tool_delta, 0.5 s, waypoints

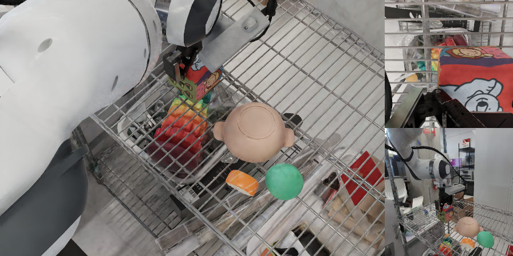R 6 789 542, 0 100 0, -70 0 -71, 70. Camera 837, 0 89 46, 100 0 0

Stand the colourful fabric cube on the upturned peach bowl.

R501501481499501500459
